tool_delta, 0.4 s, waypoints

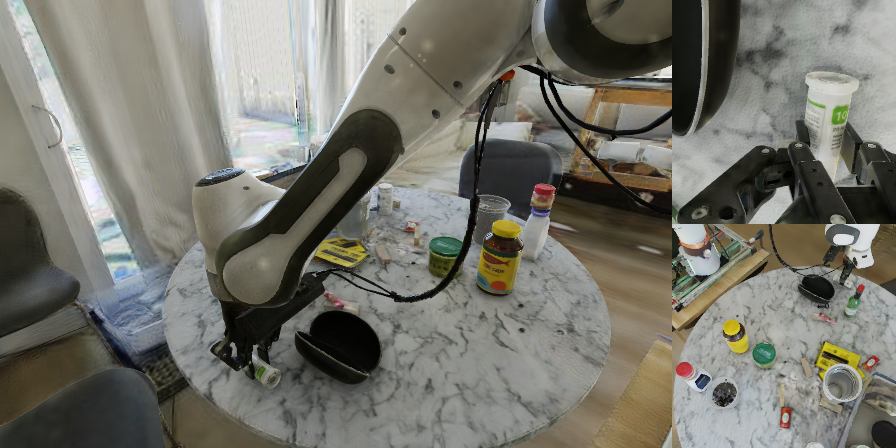R -153 498 444, 2 100 -3, -63 -1 -78, 29. Camera 520, -1 45 89, 100 3 0

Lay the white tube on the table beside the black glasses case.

R493500504502496501471
